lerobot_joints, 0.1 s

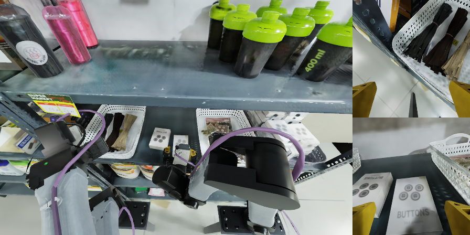R joints 74 111 29 43 73 43, 233 19 50, 98 -3 -19, -5 -100 -7, 87. L joints 39 35 32 -45 0 0, 163 366 136, 51 43 -75, 64 -77 0, 93. Camera -57 27 584, 67 2 -74, 4 -100 0
{"right_j1.pos": 74.2, "right_j2.pos": 110.9, "right_j3.pos": 28.8, "right_j4.pos": 42.7, "right_j5.pos": 72.6, "right_j6.pos": 42.6, "right_grip.pos": 93, "left_j1.pos": 39.4, "left_j2.pos": 35.5, "left_j3.pos": 32.0, "left_j4.pos": -44.9, "left_j5.pos": -0.4, "left_j6.pos": -0.2, "left_grip.pos": 100}

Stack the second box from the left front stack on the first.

{"right_j1.pos": 74.1, "right_j2.pos": 109.6, "right_j3.pos": 28.2, "right_j4.pos": 42.7, "right_j5.pos": 72.3, "right_j6.pos": 42.0, "right_grip.pos": 94, "left_j1.pos": 39.4, "left_j2.pos": 35.5, "left_j3.pos": 32.0, "left_j4.pos": -44.9, "left_j5.pos": -0.4, "left_j6.pos": -0.2, "left_grip.pos": 100}
